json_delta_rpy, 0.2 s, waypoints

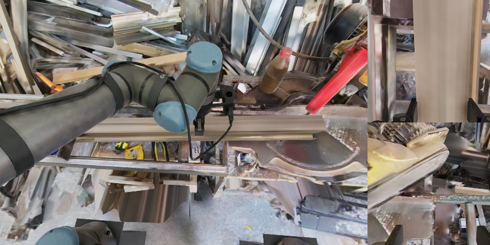R 382 -682 414, 47 1 -88, 3 -100 0, 87. L 393 -5 134, 0 0 -100, -100 -7 0, 58. Camera 73 -5 752, 46 7 -88, 7 -100 -4

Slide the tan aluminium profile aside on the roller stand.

{"left": {"position": {"x": -16.4, "y": -1.4, "z": -0.4}, "rotation": {"roll": 0.0, "pitch": 0.1, "yaw": 0.6}, "grip": 0.20}}
